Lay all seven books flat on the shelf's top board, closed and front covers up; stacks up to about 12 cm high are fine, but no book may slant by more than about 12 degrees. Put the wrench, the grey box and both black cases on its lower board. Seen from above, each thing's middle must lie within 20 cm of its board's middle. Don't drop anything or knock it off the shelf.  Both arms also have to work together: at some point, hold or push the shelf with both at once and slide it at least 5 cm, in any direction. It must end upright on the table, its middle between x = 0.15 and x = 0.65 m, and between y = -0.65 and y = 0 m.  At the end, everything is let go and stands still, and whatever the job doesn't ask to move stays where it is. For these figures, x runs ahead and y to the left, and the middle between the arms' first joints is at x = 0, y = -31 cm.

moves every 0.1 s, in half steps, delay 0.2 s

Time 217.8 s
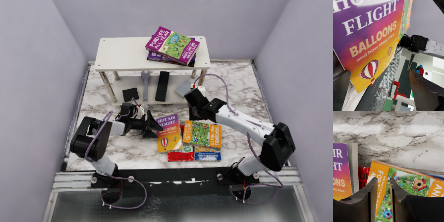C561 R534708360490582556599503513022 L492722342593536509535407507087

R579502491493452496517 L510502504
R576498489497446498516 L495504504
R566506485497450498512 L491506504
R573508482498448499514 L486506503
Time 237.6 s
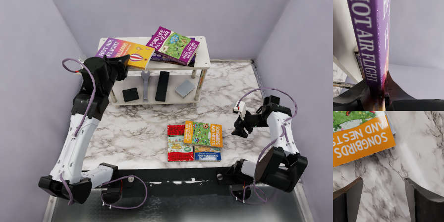C561 R583709344440575529544500590065 L461628381509517598503402517013

L450480560513460494490
L452494557508464495490
L456508550500468496490
L459512542499472494490
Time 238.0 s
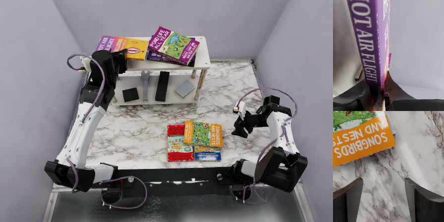C561 R583709344440575529544500590065 L457631392495518598501402518014

L469516535498480496490
L475512524496484495490
L477498518500488493490
L480490516503488492490
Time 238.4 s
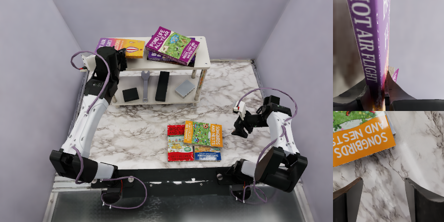C561 R583709344440575529544500590065 L453638399487525596500403525014

L483482513507490493490
L487482509507492493490
L488484507506492494490
L488488507504492493490
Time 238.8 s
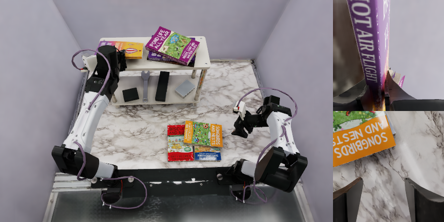C561 R583709344440575529544500590065 L452642401485529594499404530014

L490494508502492494490
L490498508502492494490
L488498507502492494490
L490500505502492494490
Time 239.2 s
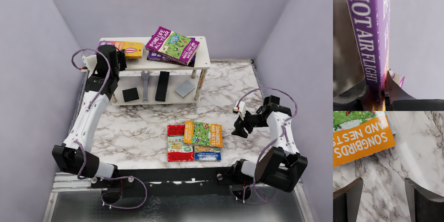C561 R583709344440575529544500590065 L451642401485530594498405530014

L490498505502492494490
L490498505502494494490
L490500505502494494490
L490500505500492496490
L492500505502494497490
L492502505501494498490
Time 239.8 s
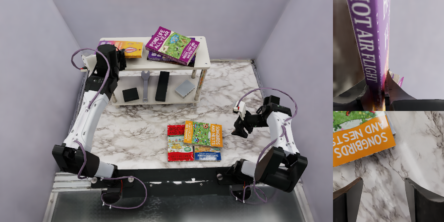C561 R583709344440575529544500590065 L451641401485530594497405530014

L492502502
L492504502
L493504503
L494504501
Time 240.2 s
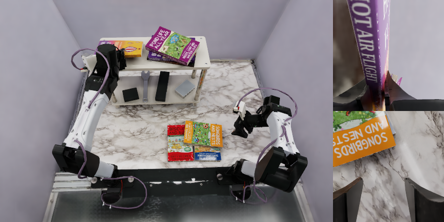C561 R583709344440575529544500590065 L451641402484530594495404529014

L494504501
L496504500
hold
hold
